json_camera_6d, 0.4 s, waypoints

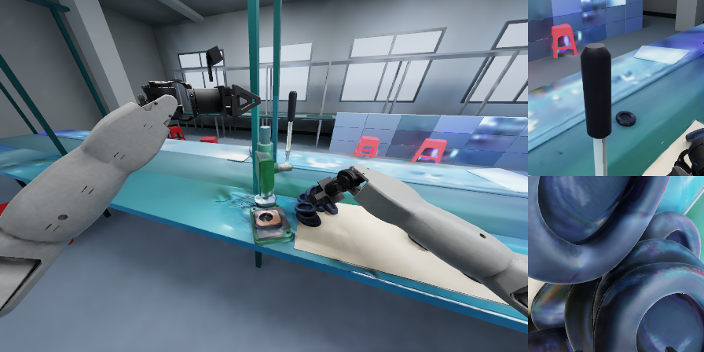R 253 93 662, -14 43 89, -44 -83 33, 35. L -32 -206 405, 91 -21 37, 42 44 -79, 58. Base. Camera 506, 0 -88 -48
{"right": {"position": [0.253, 0.093, 0.662], "rotation": [-0.885, 0.346, -0.312, -0.443, -0.832, 0.334], "gripper": 0.035}, "left": {"position": [-0.032, -0.206, 0.405], "rotation": [0.001, -0.872, -0.490, 0.420, 0.445, -0.791], "gripper": 0.058}, "base": [0.000, 0.000, 0.000]}

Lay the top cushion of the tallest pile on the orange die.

{"right": {"position": [0.251, 0.099, 0.675], "rotation": [-0.886, 0.344, -0.312, -0.441, -0.832, 0.336], "gripper": 0.008}, "left": {"position": [-0.032, -0.206, 0.405], "rotation": [0.002, -0.871, -0.491, 0.421, 0.447, -0.790], "gripper": 0.057}, "base": [0.000, 0.000, 0.000]}
